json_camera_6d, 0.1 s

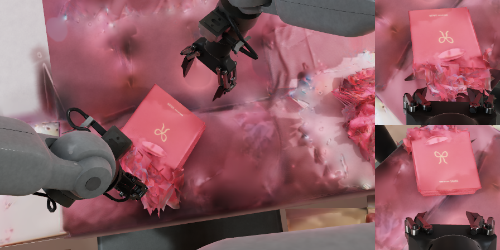R 26 -81 1060, -24 51 82, -75 -64 17, 81. L -121 93 1002, 12 9 99, 75 65 -15, 81. Camera 1076, 0 -24 -97
{"right": {"position": [0.026, -0.081, 1.060], "rotation": [-0.613, 0.577, -0.540, -0.751, -0.637, 0.173], "gripper": 0.081}, "left": {"position": [-0.121, 0.093, 1.002], "rotation": [0.656, -0.755, -0.011, 0.745, 0.650, -0.151], "gripper": 0.081}}

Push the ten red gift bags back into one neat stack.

{"right": {"position": [0.033, -0.107, 1.027], "rotation": [-0.599, 0.535, -0.596, -0.743, -0.650, 0.163], "gripper": 0.081}, "left": {"position": [-0.125, 0.096, 0.960], "rotation": [0.661, -0.750, 0.008, 0.741, 0.651, -0.163], "gripper": 0.081}}
